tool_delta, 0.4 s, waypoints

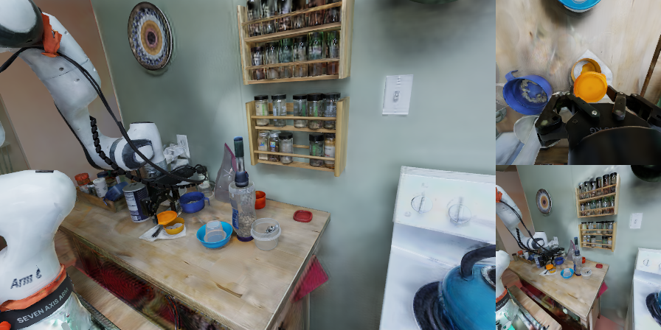R -340 465 776, 0 100 -1, -54 0 -84, 78. Camera 519, -3 35 94, 100 9 0

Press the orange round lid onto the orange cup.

R512497504500500500460
